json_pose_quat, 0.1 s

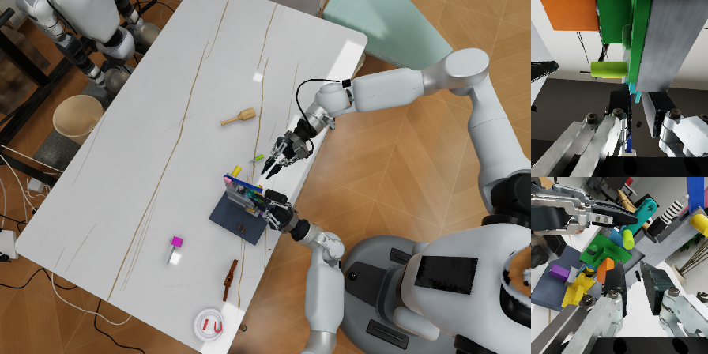R 581 -85 159, 31 93 -18, 76 -12 64, 20. L 581 -3 178, 86 -8 50, 9 100 1, 17. Camera 450 205 1100, 13 -28 -95, -91 -41 0
{"right": {"position": [0.581, -0.085, 0.159], "rotation": [0.171, -0.426, -0.640, -0.617], "gripper": 0.020}, "left": {"position": [0.581, -0.003, 0.178], "rotation": [0.865, 0.026, 0.500, -0.034], "gripper": 0.017}}

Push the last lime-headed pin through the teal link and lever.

{"right": {"position": [0.583, -0.127, 0.121], "rotation": [0.177, -0.544, -0.565, -0.595]}, "left": {"gripper": 0.000}}
